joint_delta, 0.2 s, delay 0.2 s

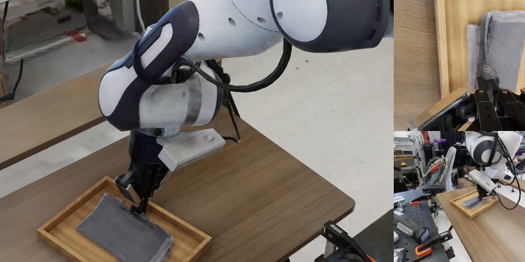R joints -3 48 6 -100 19 143 -28, 629 85 56, -7 28 -96, -26 92 29, 9. Camera -75 484 910, 61 -46 -64, -60 -80 0

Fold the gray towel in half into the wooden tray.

R498500502500503497496494
